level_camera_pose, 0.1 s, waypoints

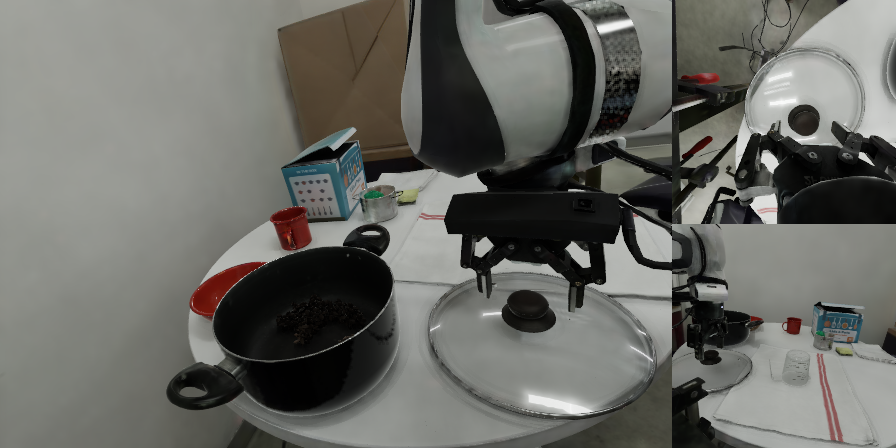R 175 307 360, 0 100 0, -84 0 55, 88. Camera 362, -9 39 92, 98 22 0
R544577340500600500416500555088

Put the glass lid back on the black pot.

R544576340499600499417500556088
